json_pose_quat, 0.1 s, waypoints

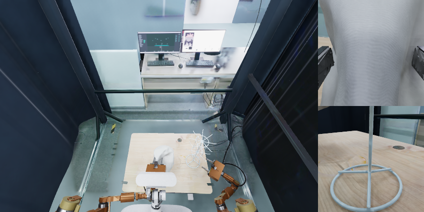R 489 -420 90, 58 82 -1, 82 -58 0, 84. L 478 12 200, 97 -14 -19, -11 -98 17, 58. Camera -45 -28 1450, 68 3 -73, 2 -100 -2
{"right": {"position": [0.489, -0.420, 0.090], "rotation": [0.323, -0.632, -0.328, -0.624], "gripper": 0.084}, "left": {"position": [0.478, 0.012, 0.200], "rotation": [0.100, 0.772, 0.012, 0.628], "gripper": 0.058}}

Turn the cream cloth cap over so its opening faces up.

{"right": {"position": [0.489, -0.420, 0.089], "rotation": [0.322, -0.632, -0.330, -0.623]}, "left": {"position": [0.471, -0.007, 0.164], "rotation": [0.072, 0.815, 0.054, 0.572], "gripper": 0.018}}
